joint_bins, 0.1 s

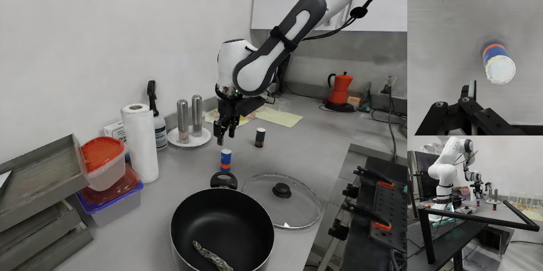R joints 2 33 5 -112 -9 146 13, 616 79 138, 2 -2 -100, -1 100 -2, 71. Camera 246 656 523, 56 -68 -48, -77 -64 1

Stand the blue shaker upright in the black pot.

129 128 127 128 129 128 127 208
